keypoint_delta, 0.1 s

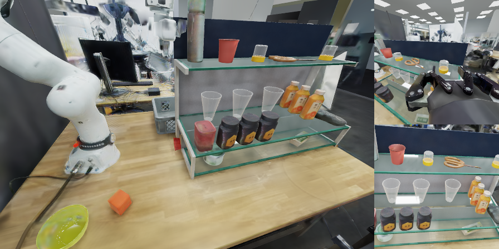R 772 16 699, -61 13 78, 79 0 61, 73. Camera 537, 1 55 84, 100 -3 0

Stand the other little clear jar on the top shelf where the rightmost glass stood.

R499497482503502501496503496
